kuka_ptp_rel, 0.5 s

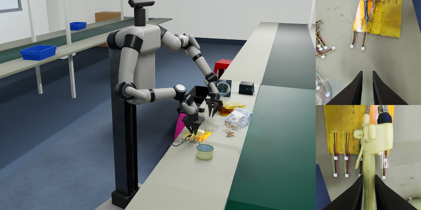R joints -12 31 -61 -115 -46 54 -68, 365 12 59, -3 22 -98, 99 10 -1, 17. L joints 27 89 -6 -108 24 -21 -44, 327 286 61, 16 -69 -71, -97 -23 0, 15. Torso joints 708. Base. Camera 1158 -1451 818, -54 77 -34, 82 57 0

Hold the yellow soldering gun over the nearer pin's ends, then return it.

R: PTP_REL {A1 0.26, A2 2.71, A3 0.97, A4 -2.98, A5 1.35, A6 -0.70, A7 0.38}
R: GRIP(0.0)
L: GRIP(14.8)
